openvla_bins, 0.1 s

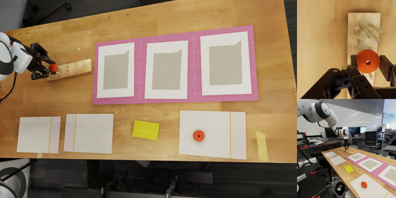R -388 -124 803, 26 14 95, -12 -98 18, 36. Camera 706, -26 -15 -95

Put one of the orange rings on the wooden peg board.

128 128 128 129 127 128 0
